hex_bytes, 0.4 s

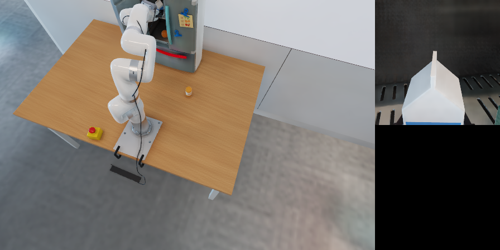R -181 828 1200, 50 40 77, 84 1 -55, 41. Camera 1257, 0 89 45, 100 1 0

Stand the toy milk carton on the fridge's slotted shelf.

8E5732A5688780E7D6FFF
